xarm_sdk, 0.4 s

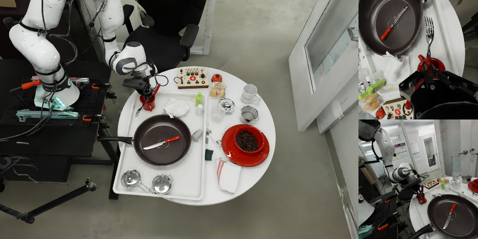R 405 71 91, 11 -28 -95, -90 37 -21, 16. Camera 593 -792 1284, 0 52 -85, 100 0 0
arm.set_servo_cartesian([405.4, 71.2, 91.1, -167.3, -12.1, -115.2])
arm.set_gripper_position(152)

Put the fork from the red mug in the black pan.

arm.set_servo_cartesian([406.7, 70.6, 85.8, -167.6, -12.0, -116.4])
arm.set_gripper_position(0)
